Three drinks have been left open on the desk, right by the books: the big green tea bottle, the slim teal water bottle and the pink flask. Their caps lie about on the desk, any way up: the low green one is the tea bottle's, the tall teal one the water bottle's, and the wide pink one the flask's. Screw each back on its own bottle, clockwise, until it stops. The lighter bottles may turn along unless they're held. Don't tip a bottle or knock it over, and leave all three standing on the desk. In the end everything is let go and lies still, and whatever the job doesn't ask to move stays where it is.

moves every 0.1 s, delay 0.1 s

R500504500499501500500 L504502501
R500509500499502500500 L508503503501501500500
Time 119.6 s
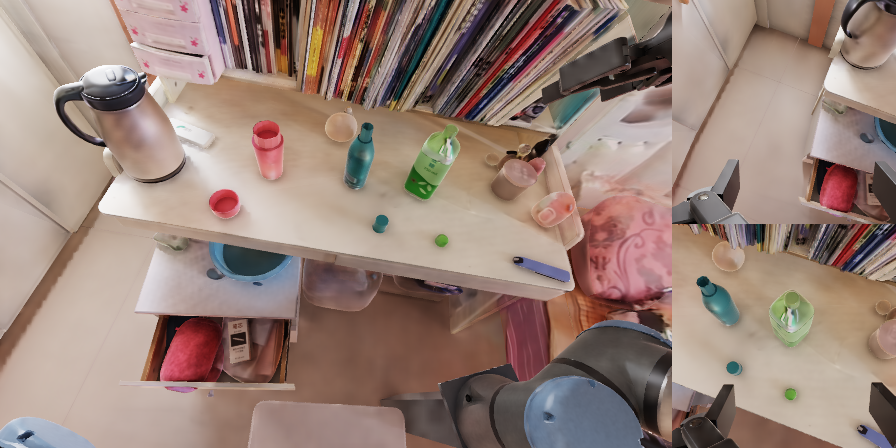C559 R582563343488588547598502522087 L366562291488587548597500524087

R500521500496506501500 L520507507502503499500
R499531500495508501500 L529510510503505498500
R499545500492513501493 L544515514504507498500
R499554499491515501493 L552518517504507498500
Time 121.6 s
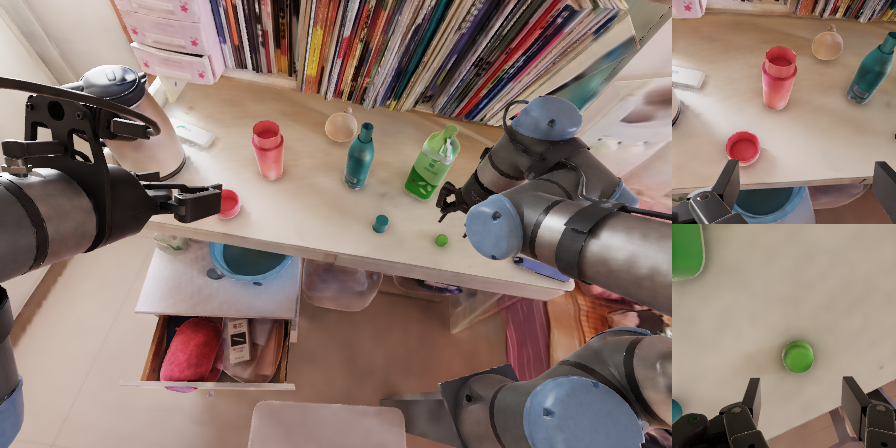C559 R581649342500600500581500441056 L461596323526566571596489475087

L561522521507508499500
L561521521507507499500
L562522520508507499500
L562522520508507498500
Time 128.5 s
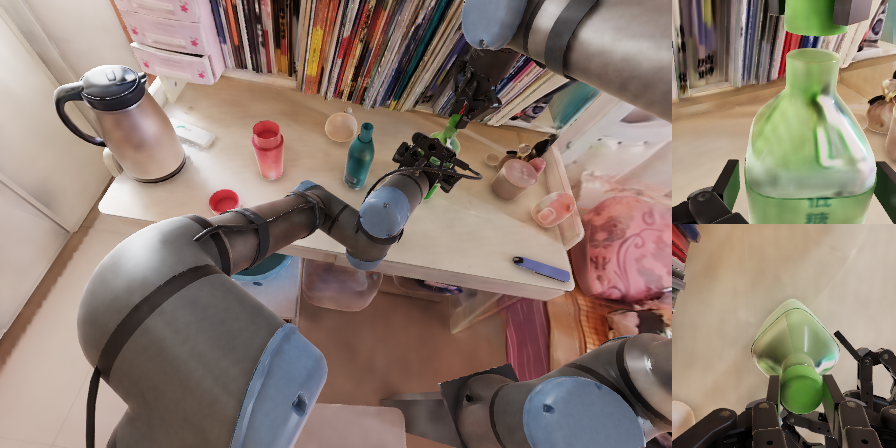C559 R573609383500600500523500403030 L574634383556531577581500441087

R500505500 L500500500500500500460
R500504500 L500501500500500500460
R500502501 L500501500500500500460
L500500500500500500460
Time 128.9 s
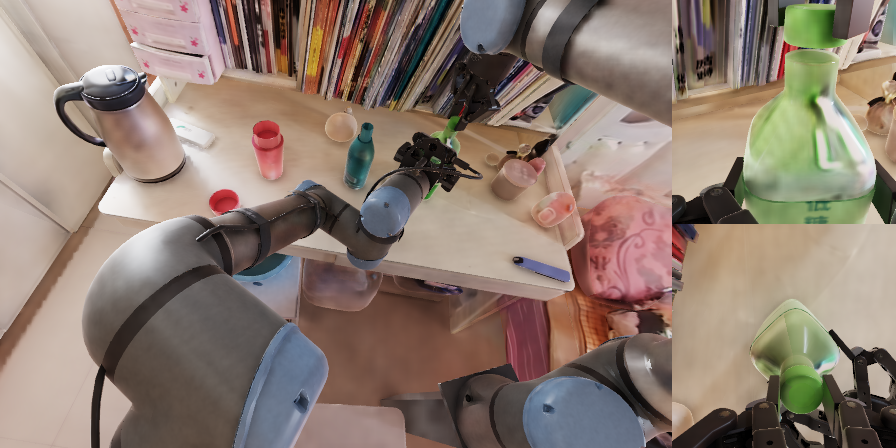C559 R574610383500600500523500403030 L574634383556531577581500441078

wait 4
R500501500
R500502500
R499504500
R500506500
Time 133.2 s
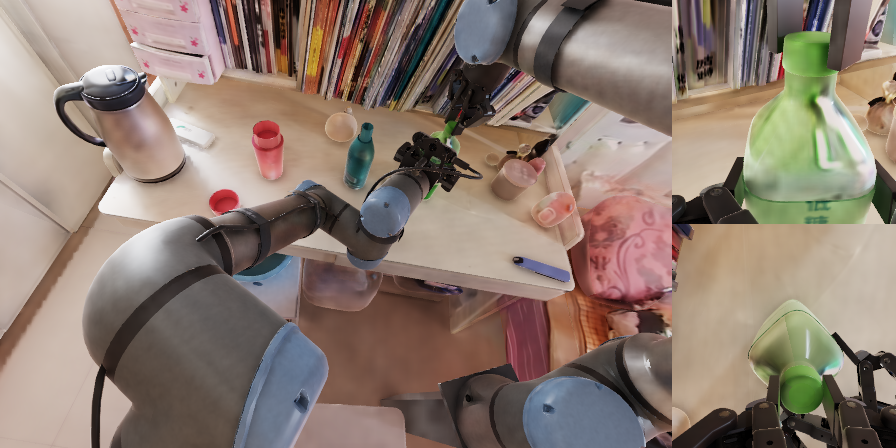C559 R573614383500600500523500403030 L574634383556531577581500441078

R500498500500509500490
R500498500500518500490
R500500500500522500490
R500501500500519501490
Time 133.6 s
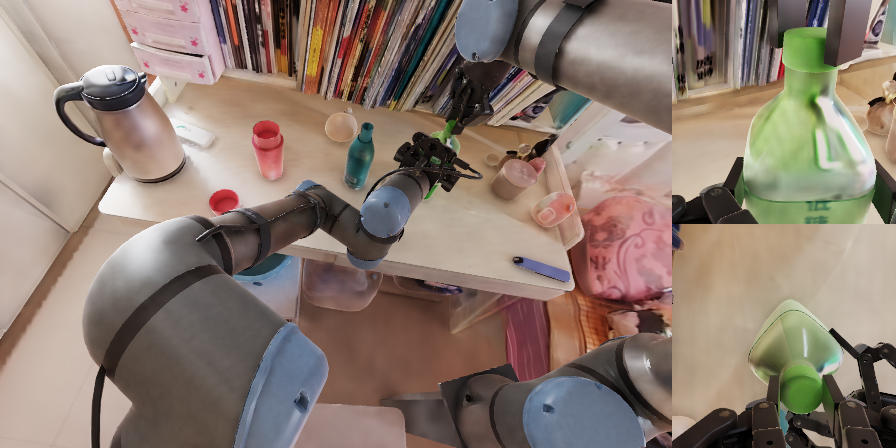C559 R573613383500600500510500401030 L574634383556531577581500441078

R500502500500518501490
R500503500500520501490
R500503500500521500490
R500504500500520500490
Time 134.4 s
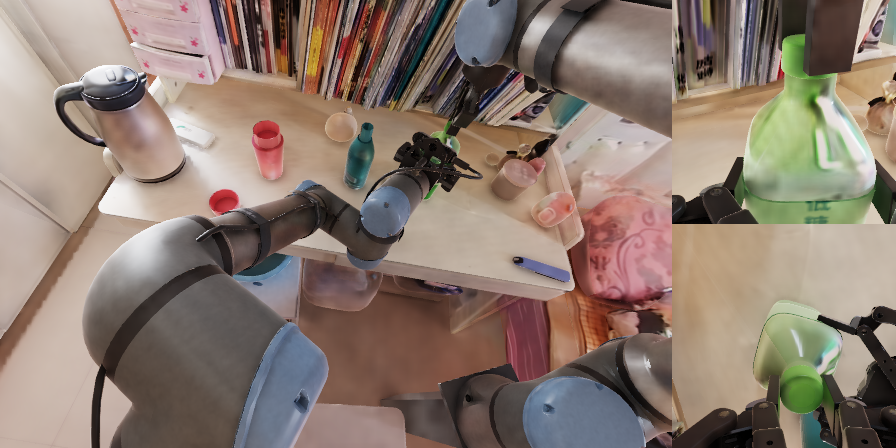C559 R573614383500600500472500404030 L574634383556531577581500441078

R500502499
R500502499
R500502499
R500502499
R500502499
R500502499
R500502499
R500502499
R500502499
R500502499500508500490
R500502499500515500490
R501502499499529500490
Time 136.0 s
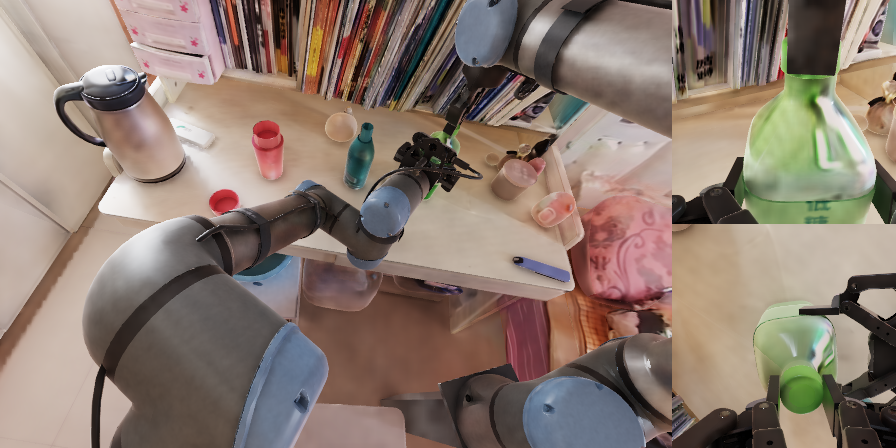C559 R573614383499600500434500425030 L574634383556531577581500441078

R500502499499506500490
hold
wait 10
R500502499500508500490
R500502499500515500490
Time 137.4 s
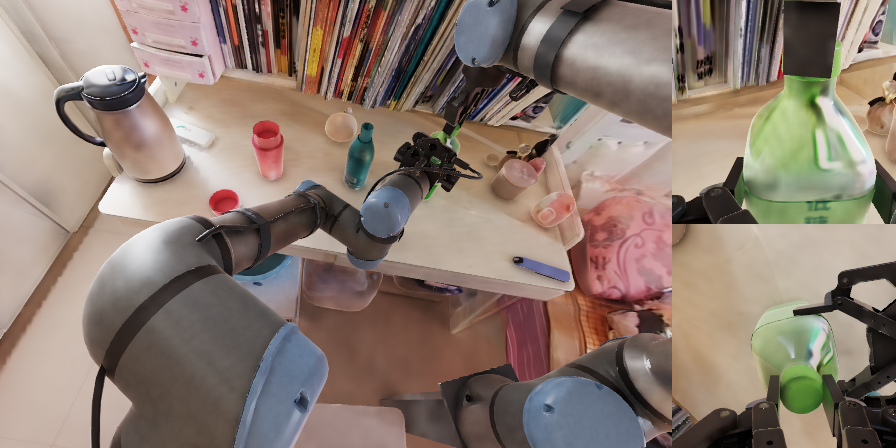C559 R573615383499600500427499432030 L574634383556531577581500441078

R500502499499528500490
R500501499499535500490
R500501499499534500490
R499500499500527500490
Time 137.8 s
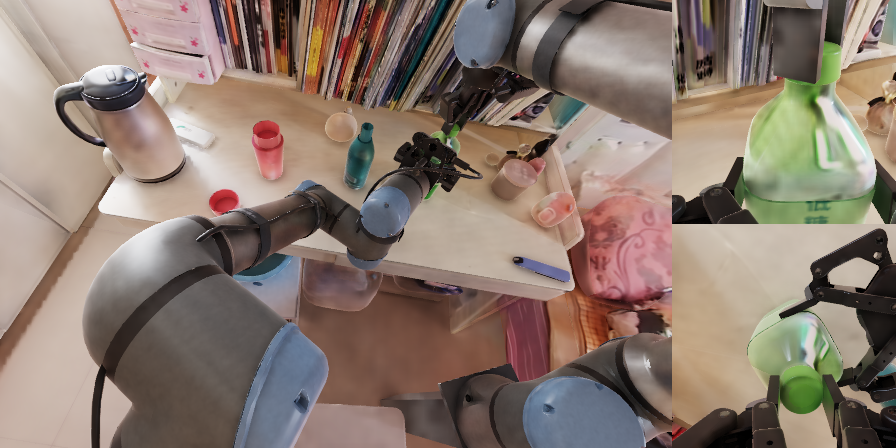C559 R573615383499600500408499460030 L574634383556531577581500441078

R499500499500513501490
R499500499500506501490
hold
hold
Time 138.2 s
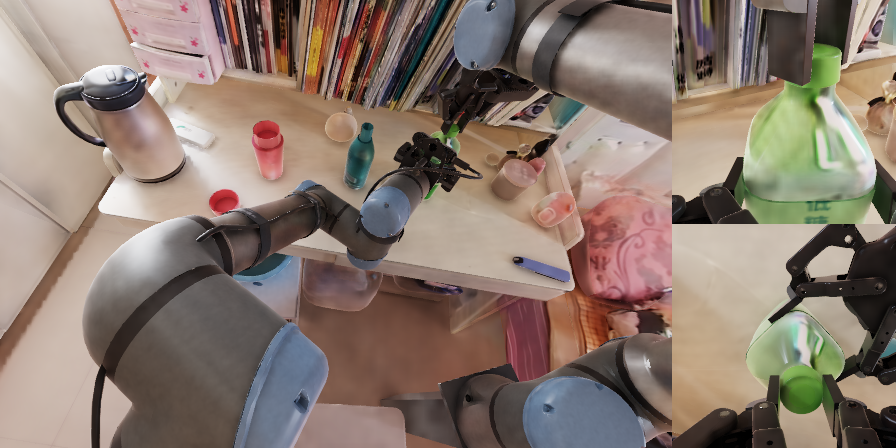C559 R573616383499600500403499477030 L574634383556531577581500441078

hold
R500499499500508500490
R499500499500516500490
R499500499500530500490
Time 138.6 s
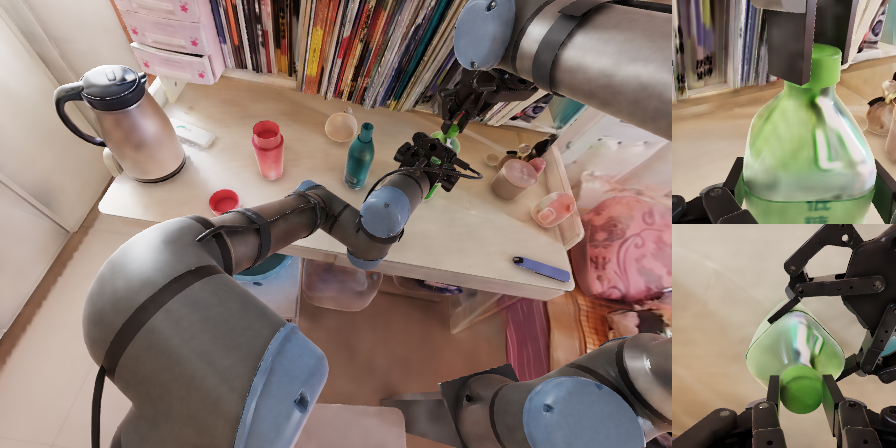C559 R573616383499600500402499482030 L574634383556531577581500441078

R499500499500538500490
R499499499499544501490
R499499499499544501490
R499499499500544501490
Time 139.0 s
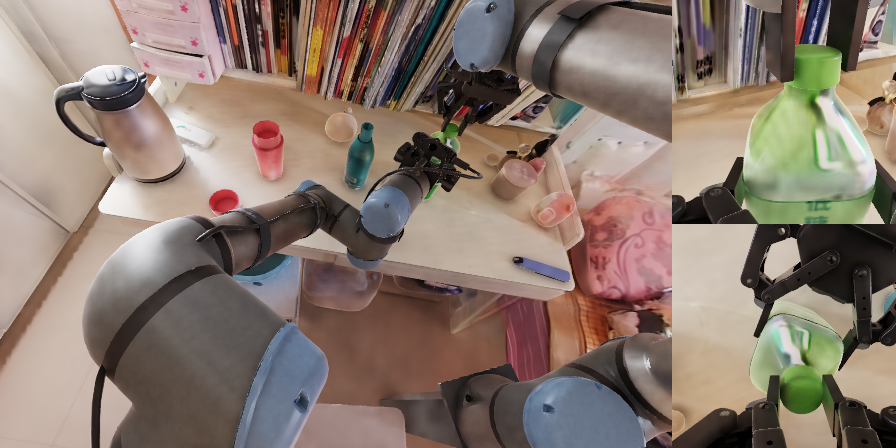C559 R573616383499600500404499528030 L574634383556531577581500441078

R499499500500544500490
R499499500500544500490
R499499500500544501490
R499499500500544501490
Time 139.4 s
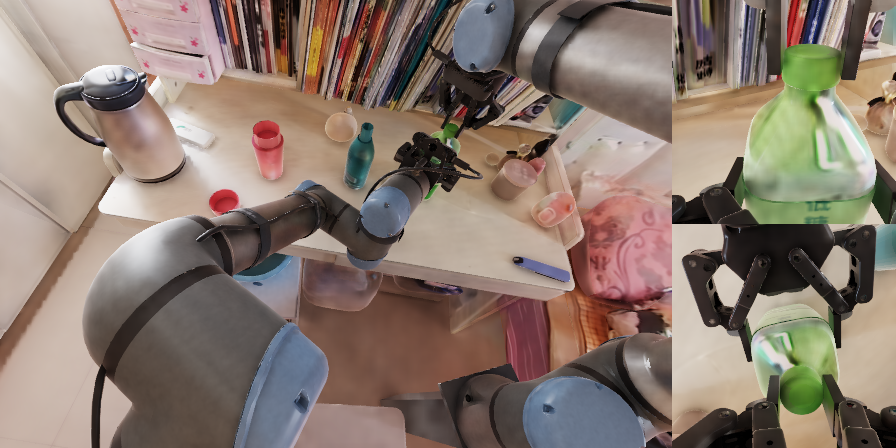C559 R573616383499600500433499575030 L574634383556531577581500441078

R499500501500544501490
R499499500500536500490
R499499501500528500490
R499499501500514500490
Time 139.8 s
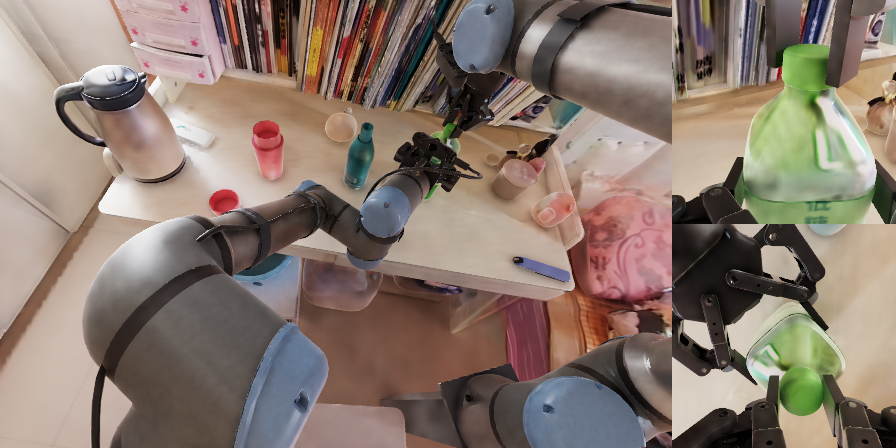C559 R573616383499600501478499597031 L574634383556531577581500441078

R500499501500506500490
hold
hold
R500499500500500500525 L499500500500500500514
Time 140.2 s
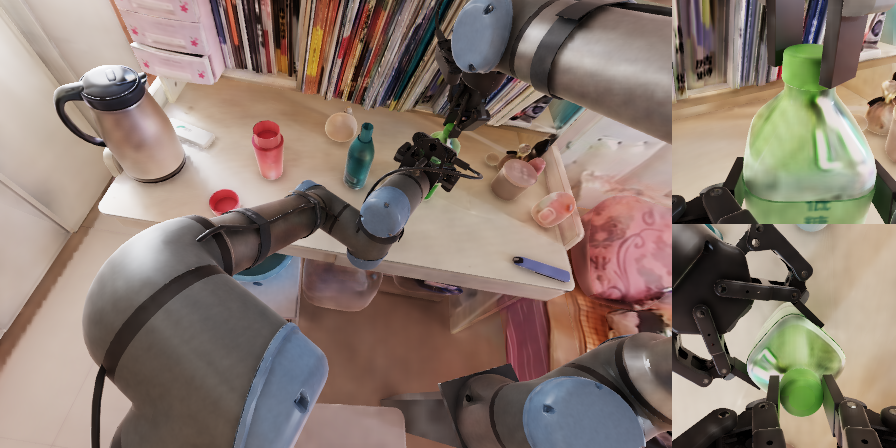C559 R573616383499600501486499599030 L574634383556531577581500441078

R500498500500500500525 L499500500500500500510
R500498500500500500525 L499500500500500500510
R500498500500500500517 L500499501500500500506
hold
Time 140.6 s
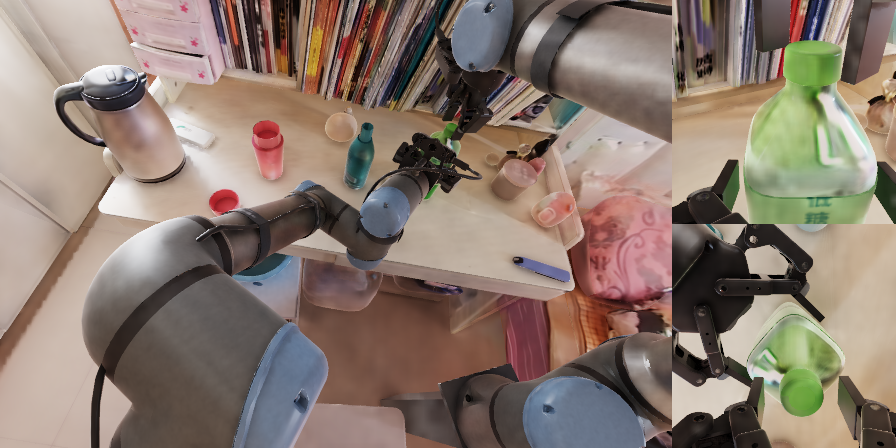C559 R573615383499600501486499599053 L574634383556531577581500441088

hold
hold
hold
R500493500 L498498496
R500486500 L495497493
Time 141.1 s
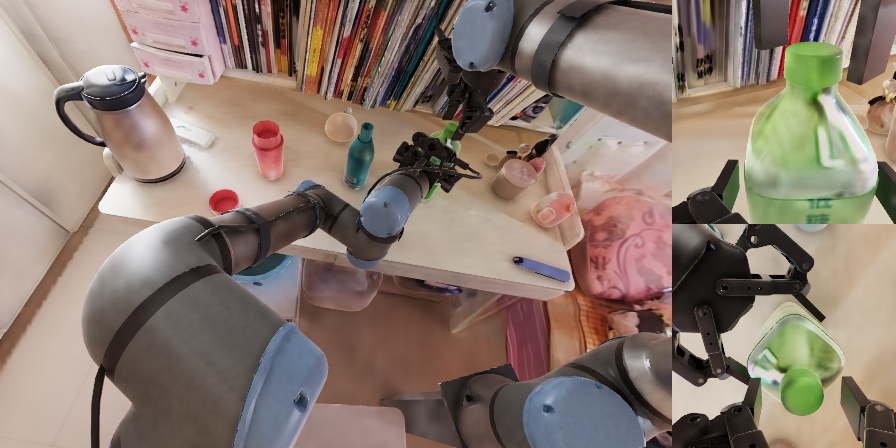C559 R573615383499600501486499599055 L574634383556531577581500441088

R499472500500499501500 L488493483
R498464499500497500500 L483489477
R494476494500486500500 L474487470
R490494489500477499500 L468486469
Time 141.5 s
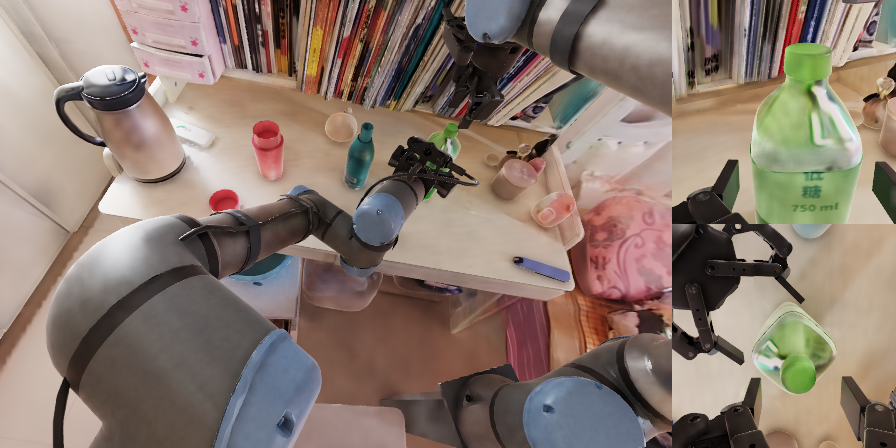C559 R572606383499600501483499599055 L569632377556531577581500441088

R486514484500467500500 L458489471
R484520483500464500500 L452491475499499500500
R484525482500462500500 L443496480
R484525483500462499500 L439497483498498501500
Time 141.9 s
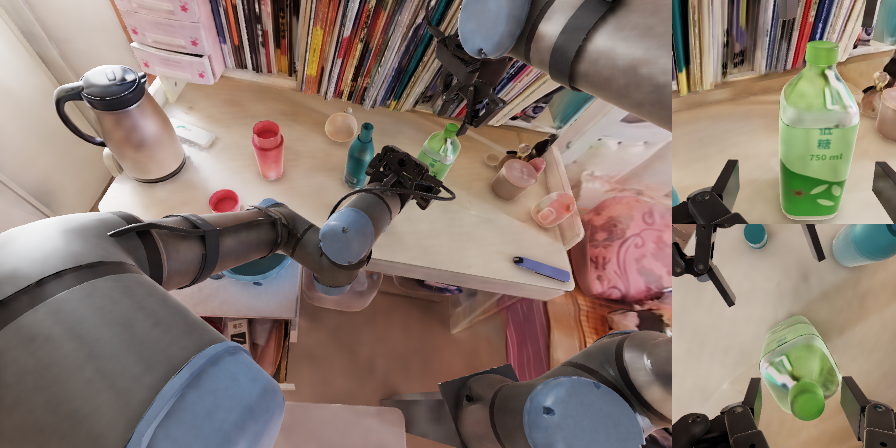C559 R568609377499600500447499585055 L554629367556532577581500441088

R484525483501463499500 L436499485
R484525483500462500500 L437498485498498501500
R484524482500462500500 L436499485498499501500
R484523483500462500500 L436499485
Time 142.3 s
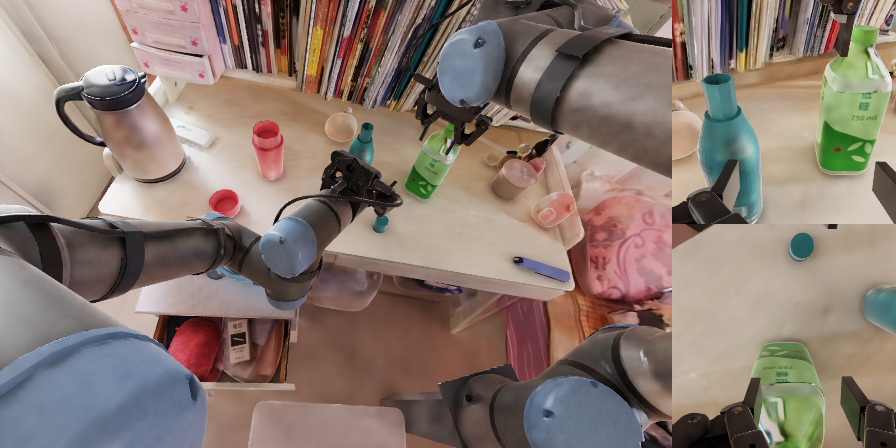C559 R562618371499600500414499551055 L532628361554534577582499443088

R486521485500462499500 L438499486498499501500
R488519487500462499500 L442499486
R490515489500462499500 L451498488498498501500
R491514490500463500500 L459499490
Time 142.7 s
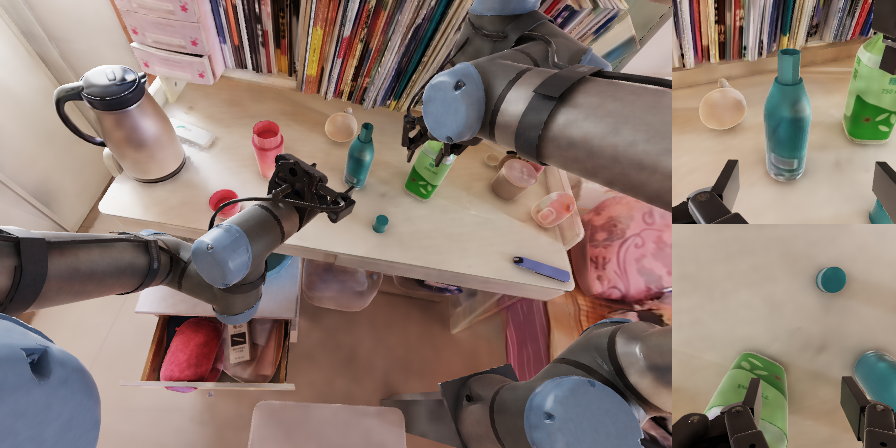C559 R557625366500600500400500506055 L510628356552536577583499444088

R493511492500463500500 L474499494
R493512492500462500500 L482500496
R493512492500462500500 L493500498
R493511492500462500500 L496500499
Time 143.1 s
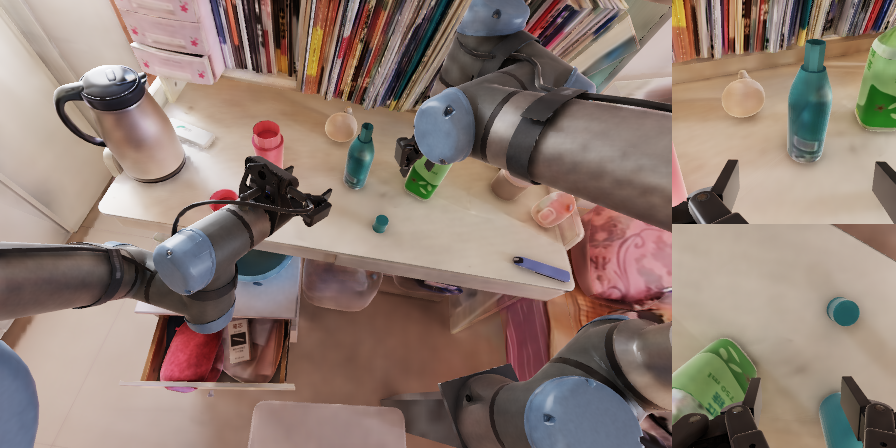C559 R555629363500600500409500460055 L500628354552537577583499445088

R493511492500462500500 L500500499
R493511492500462500500
R493512492500462500500
R493512492500462499500
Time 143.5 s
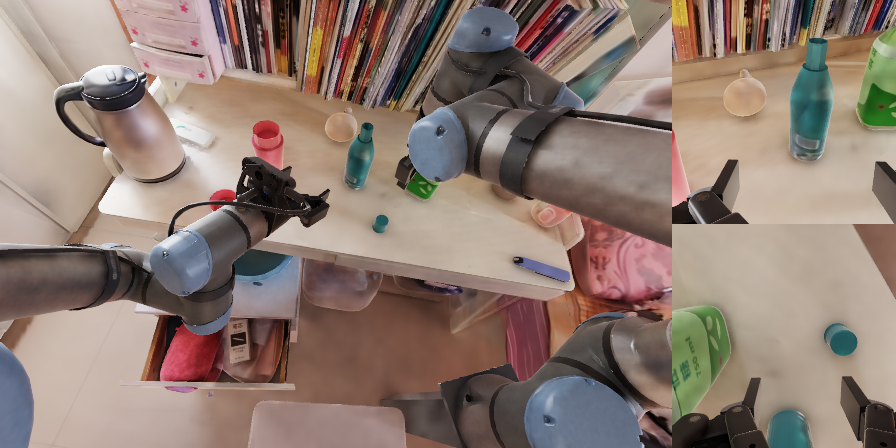C559 R552633361499600501437500422055 L500628353552537577583499445088

R493512491500462499500
R493512492500463499500
R493512492499463500500
R493512492499462500500
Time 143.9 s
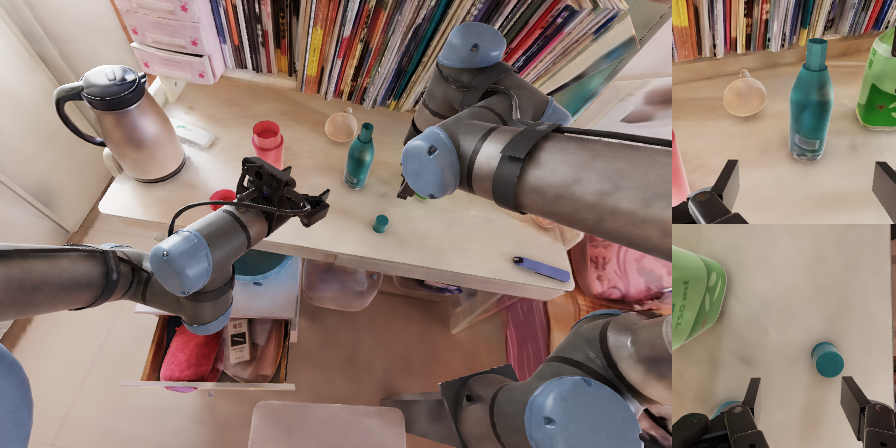C559 R550636358500600501480501402055 L500628353552537577583499445088

R493512491499462500500
R493512491500462500500
R493512492500462500500
R493513492500462500500
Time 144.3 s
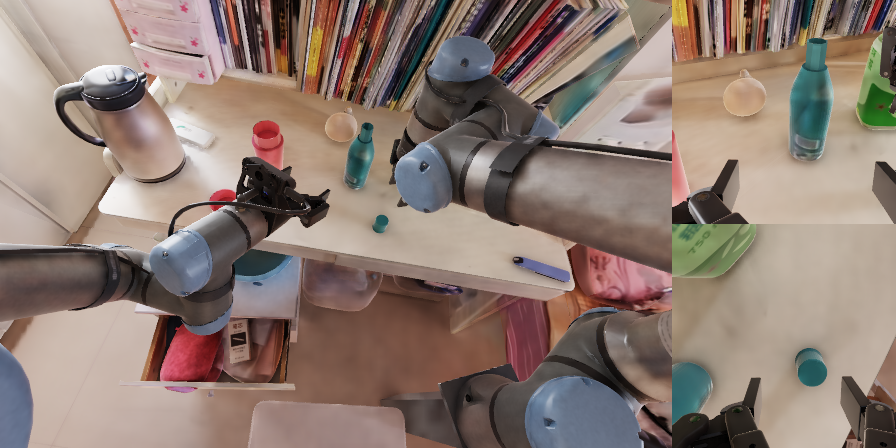C559 R547640355500600500527500404055 L500628353552537577583499445088

R493513492500462499500
R493513492500462499500
R494512492500463499500
R494512492499464500500
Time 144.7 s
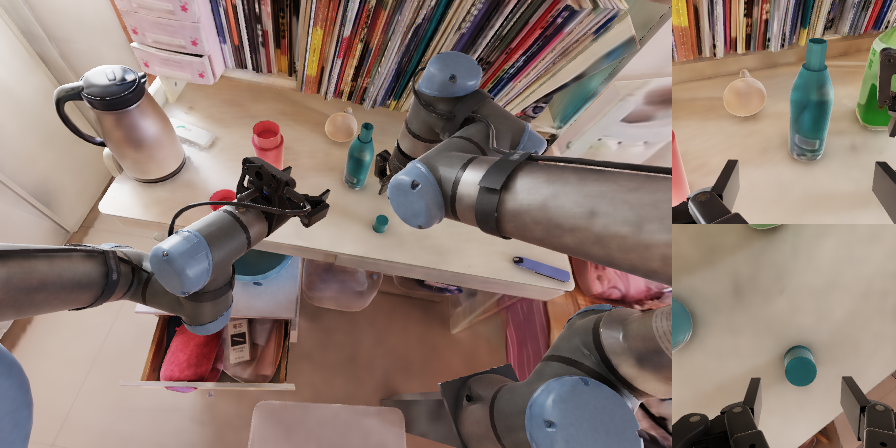C559 R545644352500600501568500427055 L500628353552537577583499445088

R494510493499469500500
R495509494499474500500
R497506496500483500500
R498505497500489500500
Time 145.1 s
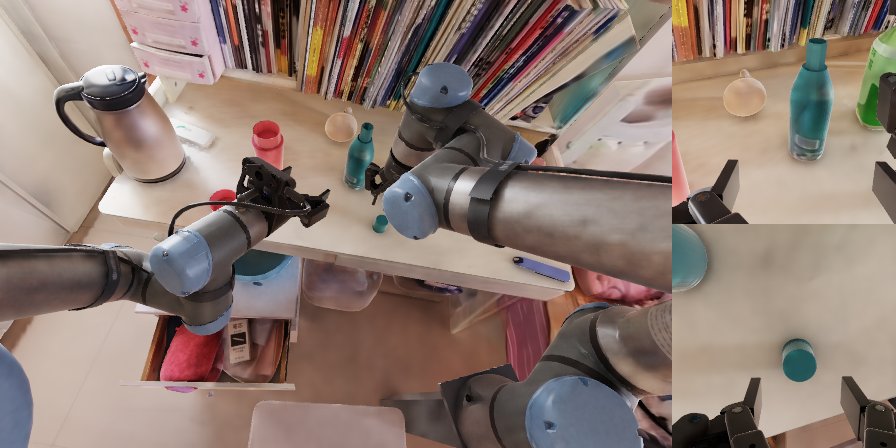C559 R543647350500600500590500457055 L500628353552537577583499445088

R499503498500495500500
R500502498
R501502499
hold
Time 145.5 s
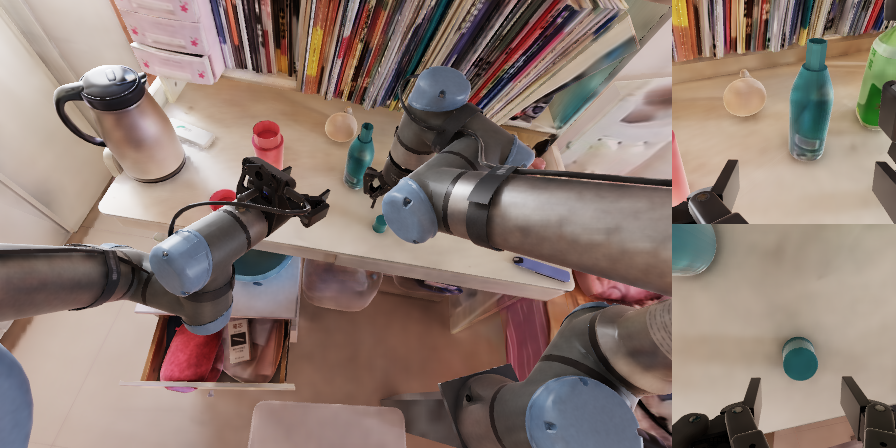C559 R542648350500600500593500464055 L500628353552537577583499445088

hold
R500507499
R501513499
R502526499
R502534500
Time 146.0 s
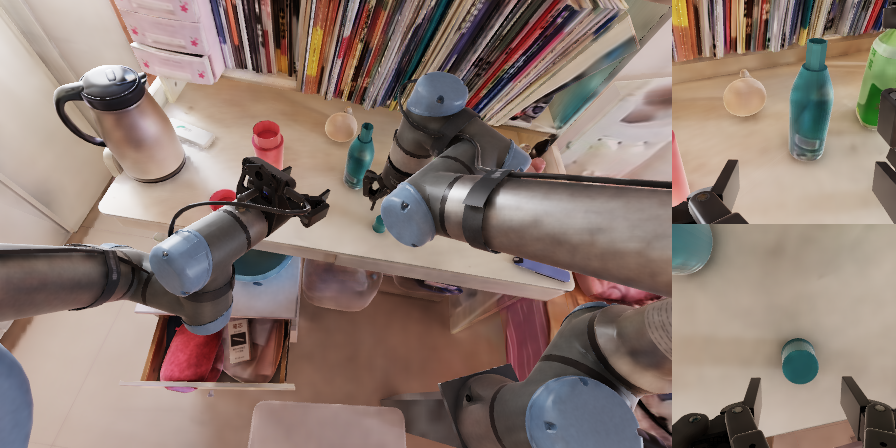C559 R542651350500600500593500464055 L500628353552537577583499445088

R502535500
R501528500
R501517499
R501511499
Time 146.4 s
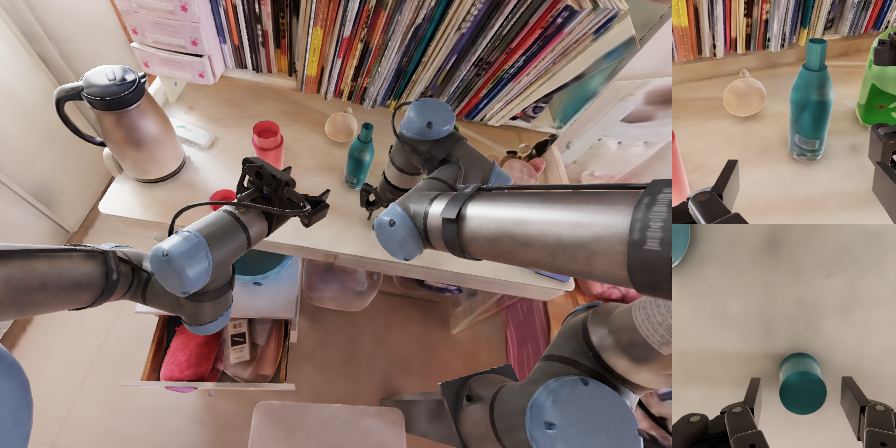C559 R543661350500600500593500464055 L500628353552537577583499445088

R501506500500500500460
R500504500500500500460
R500502500500500500460
R500501500500500499463
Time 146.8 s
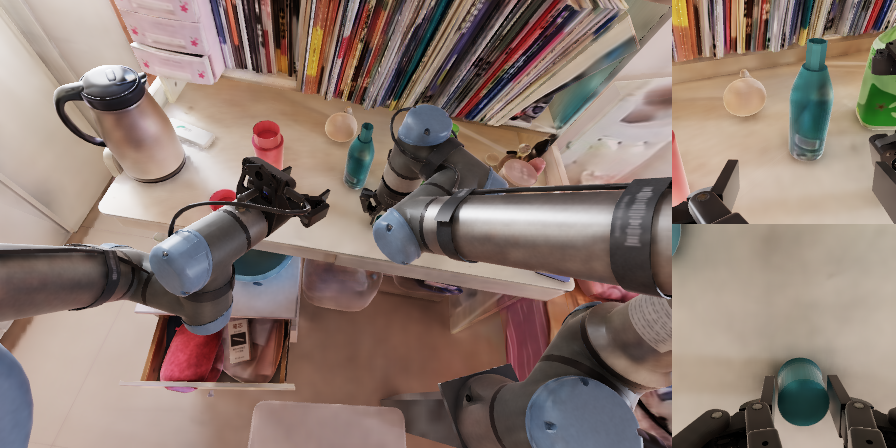C559 R543664350500600500593500464035 L500628353552537577583499445088

R501500500500500499467
R500500500500500500467
R501500500500500500467
hold
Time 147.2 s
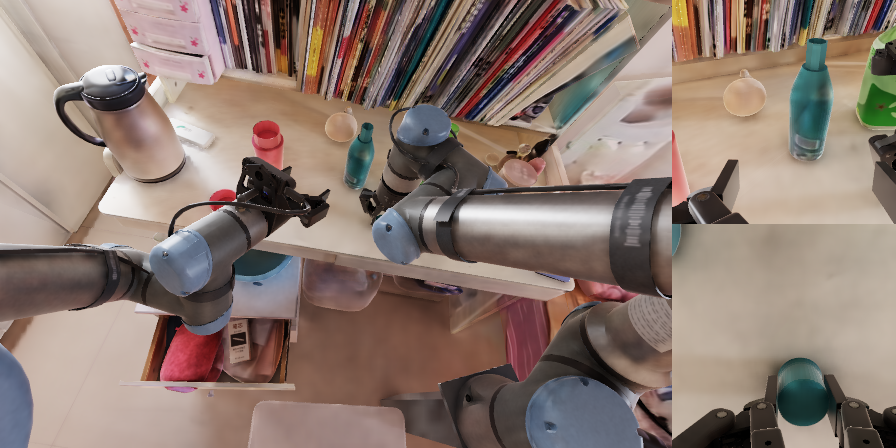C559 R543664350500600500593500464033 L500628353552537577583499445088

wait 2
R501492499
R501484499
R498467504500504500490 L504501504
R496456508500507500490 L507502508
R492446518500516500490 L516506518501501500500
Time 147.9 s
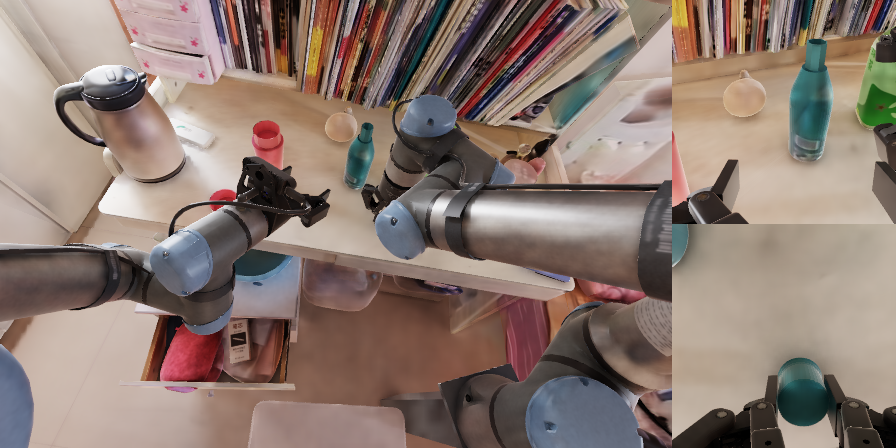C559 R543657350501600500592499462033 L501628354552537577583499445088

R490445524500522501490 L522510525502502499500
R487443530500528501490 L533514536503503499500
R487443529500529501490 L538515541503503498500
R487445530501529500490 L537515540502502498500
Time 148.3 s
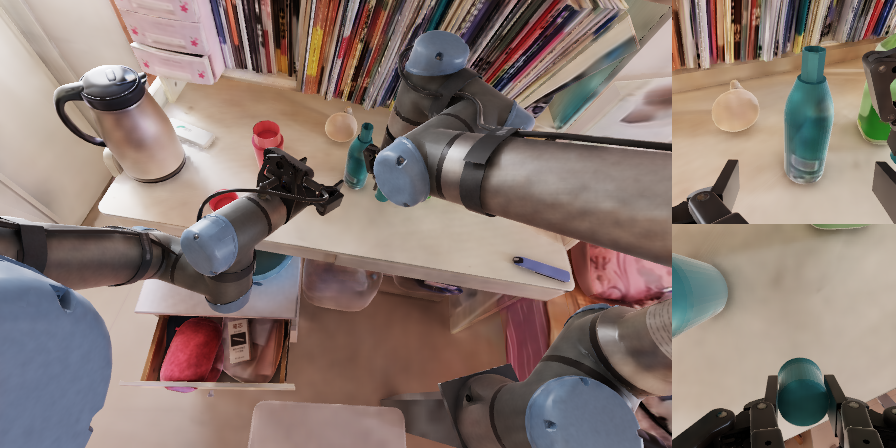C559 R539637358500600499578500438033 L509631364554534577582500443088

R487447532501529500490 L531514534502502498500
R485454538500528500490 L521510523
R482459543500528500490 L514508515
R481469544500526500490 L506504506
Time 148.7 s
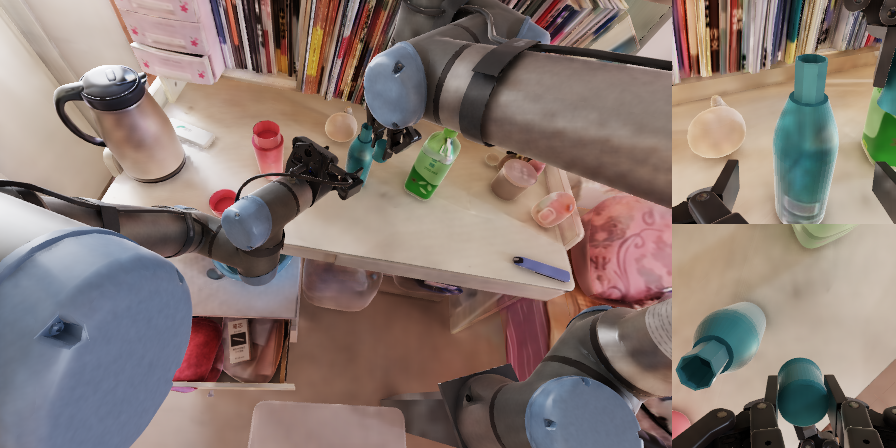C559 R534619370500600500552500414033 L519634375556531577581500441088

R482475542500524500490 L503504503
R487484531500517500490 L500502501
R491489522500512500490 L500502501
R496495509500505500490 L500502500
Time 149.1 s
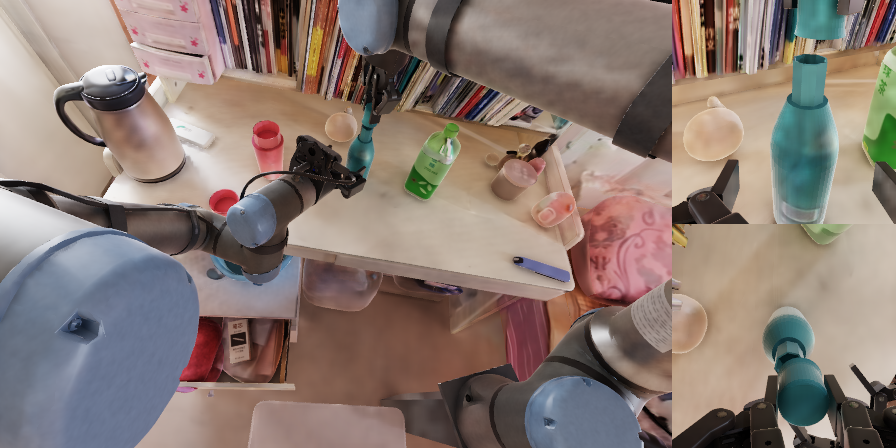C559 R528610384500600500527500404033 L521635376556531577581500441088

R499498505 L500502500
hold
hold
hold
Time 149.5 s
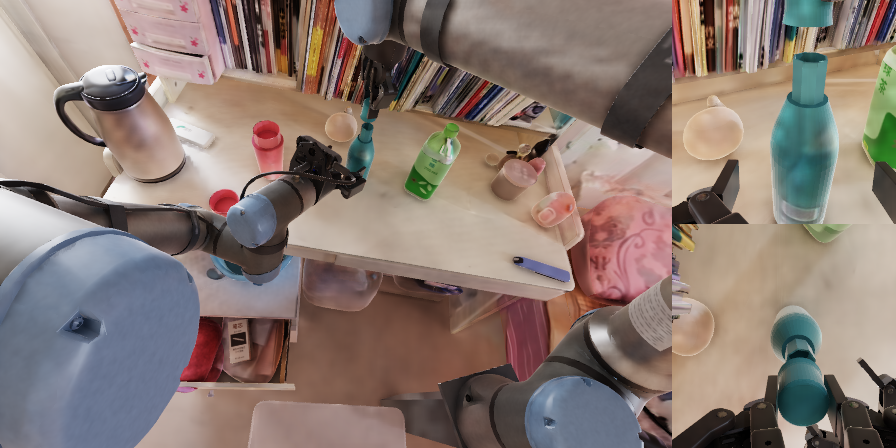C559 R527609385500600500524500403033 L521635376556531576581500441088

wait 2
L504502505
R500501500 L509504509
R500503500 L517508518
R501504499 L521510522
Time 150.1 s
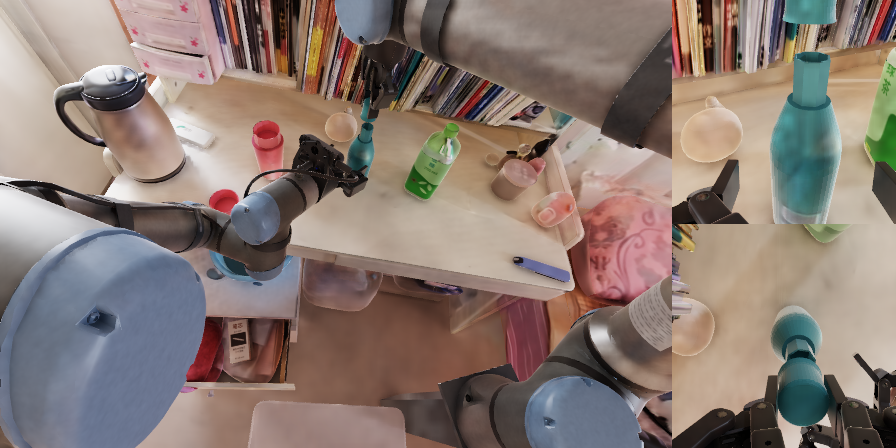C559 R527610386500600500524500403033 L523636378556531577581500441088

R501505499 L521510524
R502506499 L518509521
R501506500 L512507515
R502507500 L508505510
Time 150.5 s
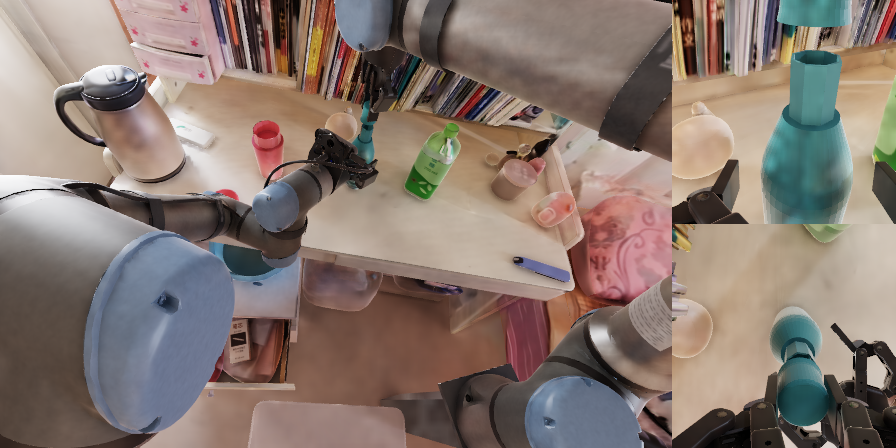C559 R528611385500600500524500403033 L529639386556531577581500441088

R501505500 L503502504500500500460
R501505499 L502501501501500500460
R500503499 L500500500500500500460
R500503499 L500500500500500500460
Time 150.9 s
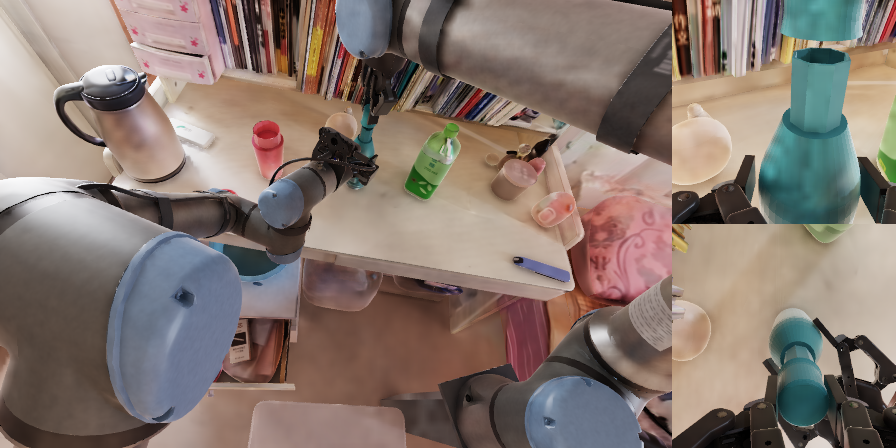C559 R528613385500600500524500403033 L531640388556531577581500441066

L500500500500500500460
L500500499500500500460
L500500499500500500460
hold
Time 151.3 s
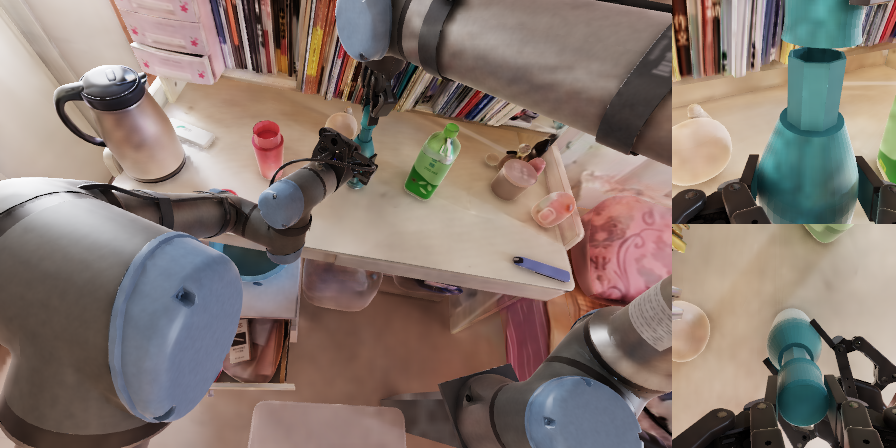C559 R528614385500600500524500403033 L531640388556531577581500441063

hold
R500501500
R500502501
R500503501
R500504501
R500505501
R500506501
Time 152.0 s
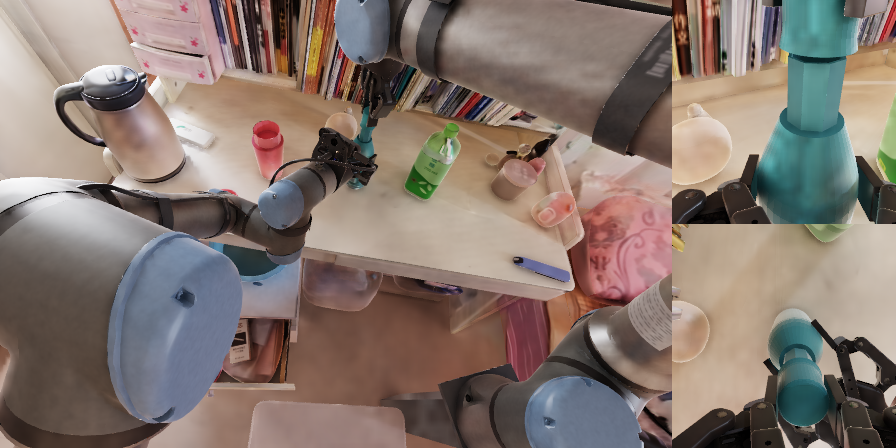C559 R528615385500600500524500403033 L531640388556531577581500441063

R501504500
R501502500
hold
hold
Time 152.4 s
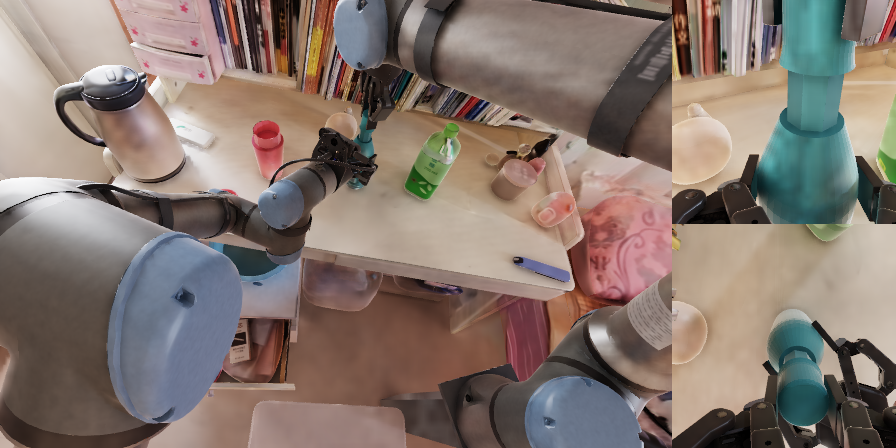C559 R528616385500600500524500403033 L531640388556531577581500441063

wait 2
R500501501
R500503500
R500507500
R500511500
R500513500
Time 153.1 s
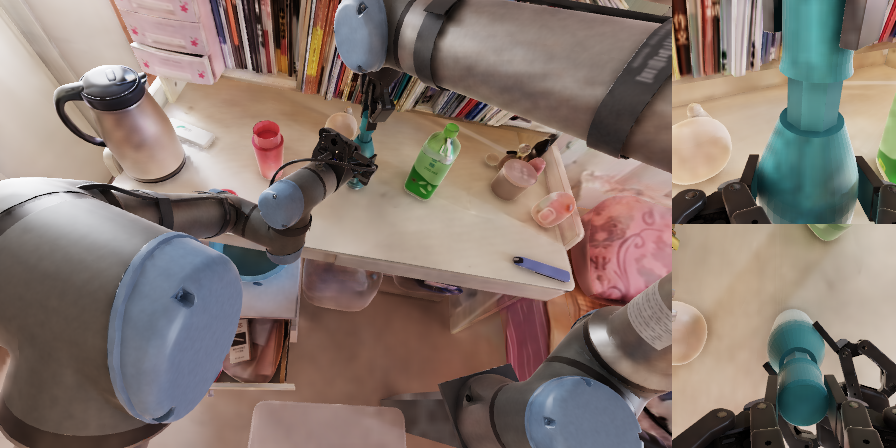C559 R528618385500600500524500403033 L531640388556531577581500441063

R500514500
R500511500
R500508501
R500505501
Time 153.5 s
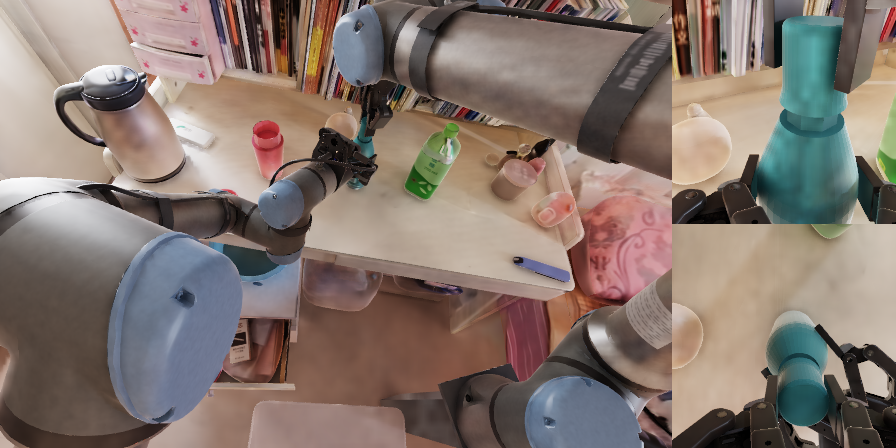C559 R528622385500600500524500403033 L531640388556531577581500441063

R500505500
R500504500
R500504500
R500503500
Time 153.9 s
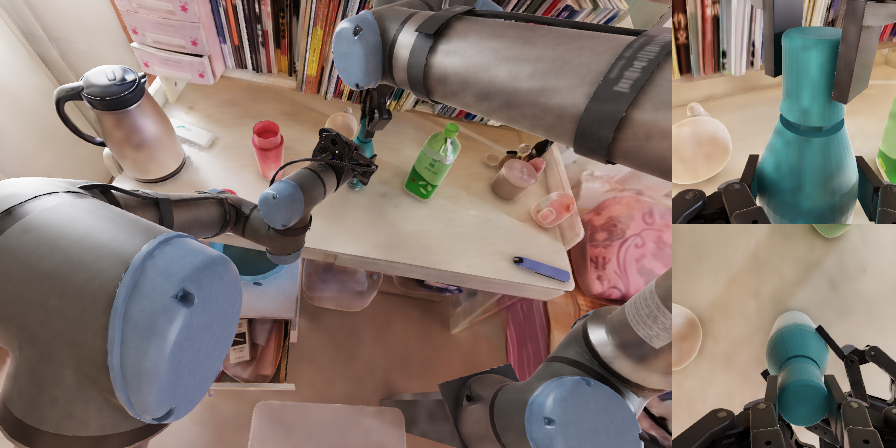C559 R528623385500600500524500403033 L531640388556531577581500441063

R500503500
R500502500
R500502500
R500502500
R500502500
R500502500
R500502500
R500502500
R500502500
R500502500
R500502500
R500502500
R500502500
R500502500
R500500500
R500497500
R500496500
R500497500
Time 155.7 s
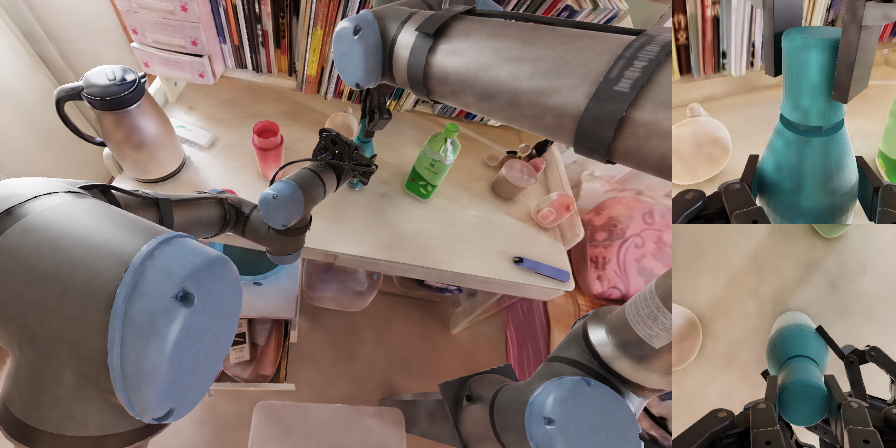C559 R528622385500600500524500403033 L531640388556531577581500441063

R500498501500509500490
R500499501500518500490
R500500501500523500490
R500503500500521500490
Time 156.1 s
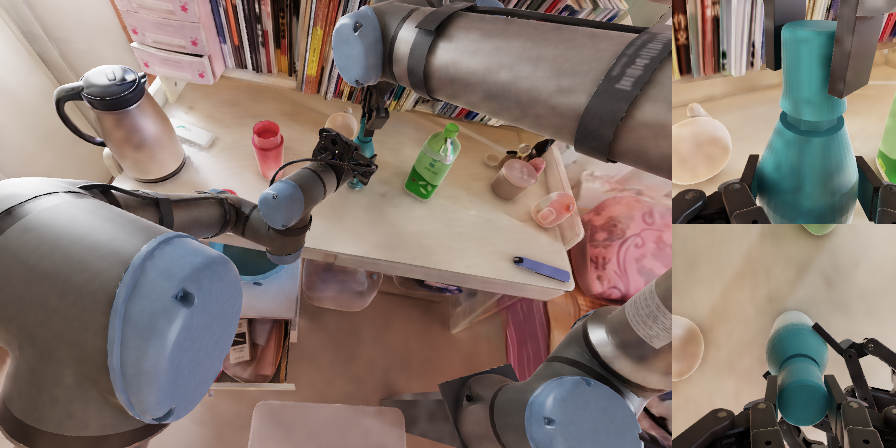C559 R528622385500600500511500401033 L531640388556531577581500441063

R500504500500518500490
R500505500500516500490
R500505500500514500490
R500506500500514500490
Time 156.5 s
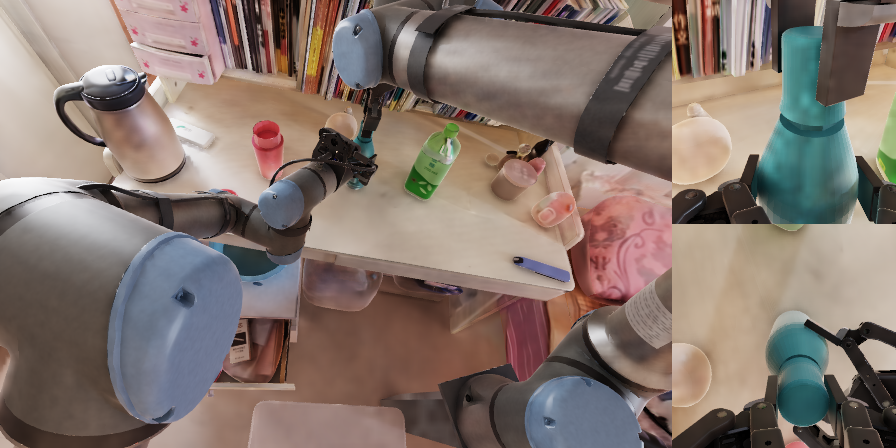C559 R528623385500600500488500401033 L531640388556531577581500441063

R500505500500520500490
R500504500499526500490
R500503500499529499490
R500503500499529499490
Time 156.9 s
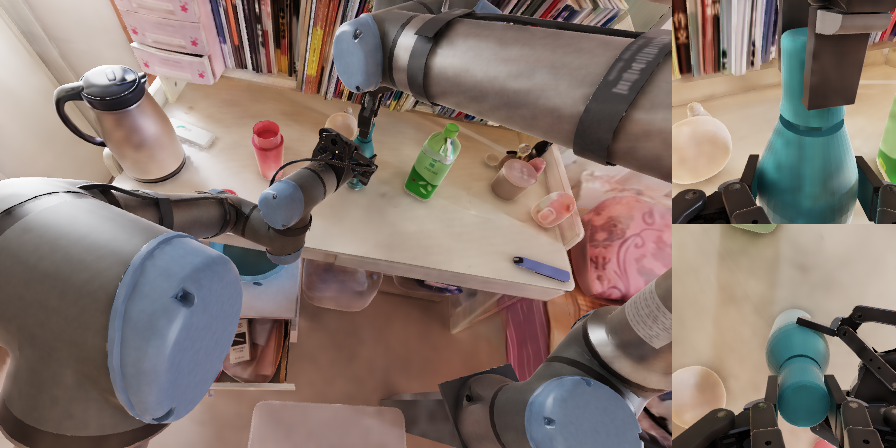C559 R528623386499600500463500407032 L531641388556531577581500441063

R501503500500518499490
R501503499500508500490
R500503499
R500503499
